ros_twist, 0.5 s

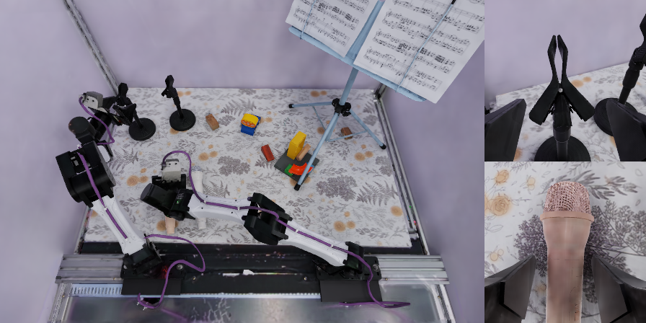R 269 293 29, 78 30 -54, 20 -95 -24, 59. L 529 451 201, 92 -37 14, -38 -93 1, 84. Camera -172 11 989, 50 1 -87, 1 -100 -1

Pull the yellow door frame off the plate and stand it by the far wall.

right_twist: {linear: {x: 0.003, y: 0.011, z: 0.116}, angular: {x: 0.18, y: -0.06, z: 0.00}}
right_gripper: {position: 0.060}
left_twist: {linear: {x: 0.001, y: -0.001, z: 0.001}, angular: {x: 0.00, y: 0.01, z: -0.01}}
left_gripper: {position: 0.084}
